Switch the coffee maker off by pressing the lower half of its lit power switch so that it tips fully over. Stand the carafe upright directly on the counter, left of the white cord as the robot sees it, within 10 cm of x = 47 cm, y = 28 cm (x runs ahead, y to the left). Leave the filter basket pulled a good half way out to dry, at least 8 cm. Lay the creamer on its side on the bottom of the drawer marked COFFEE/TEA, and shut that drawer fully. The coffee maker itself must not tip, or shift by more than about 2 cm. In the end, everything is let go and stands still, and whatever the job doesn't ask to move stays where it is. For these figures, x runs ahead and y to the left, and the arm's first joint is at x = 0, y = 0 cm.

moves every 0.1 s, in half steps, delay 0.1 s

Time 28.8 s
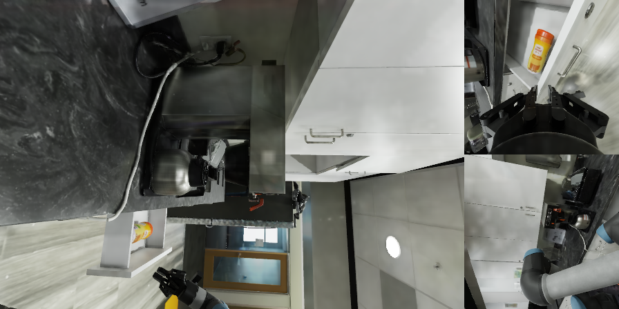C675 R679592099496579561511561422025

R450632481549472458481
R467628498543478463486
R478620510537480469487
R492594528527486478494
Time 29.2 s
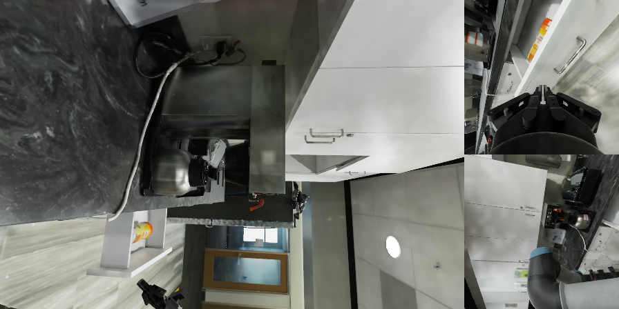C675 R673606095501565576532572438006

R503570542517492486495
R509546545509496492500
R512530544505498497500
R511520539
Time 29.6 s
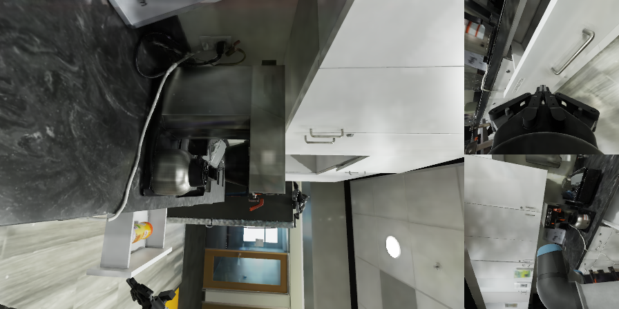C675 R673615099503558581540574446001

R510514535
R510510532
R508508531
R508508536
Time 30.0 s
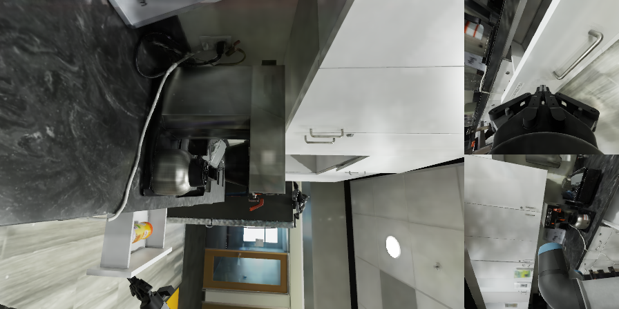C675 R674616102503558582541574446001

R512508542
R517508557
R524508573
R535508601
